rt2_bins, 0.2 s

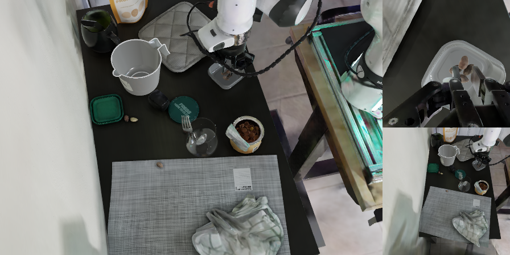R 366 -140 33, -1 0 -100, -86 51 1, 22. Camera 607 496 1039, -9 -42 -90, -98 20 0

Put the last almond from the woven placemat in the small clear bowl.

0 133 129 141 128 128 136 190
